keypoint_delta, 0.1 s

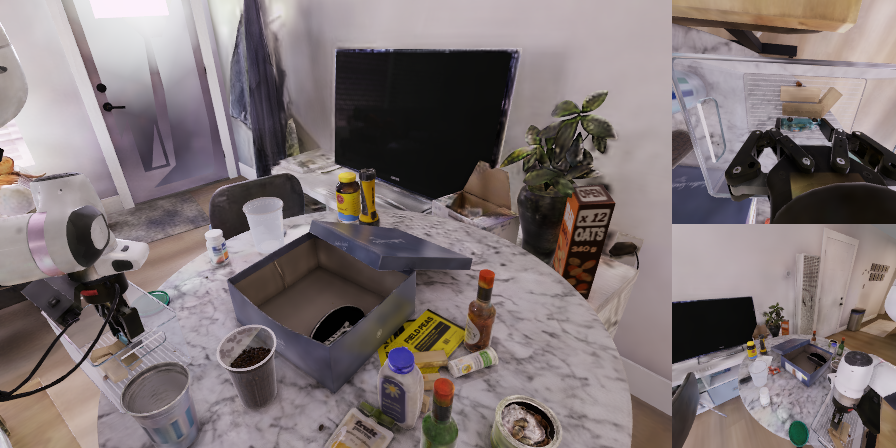R -455 522 540, 0 100 -3, -82 2 58, 71. Camera 578, -3 47 88, 100 7 0

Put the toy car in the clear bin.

R502515509467501528535499485
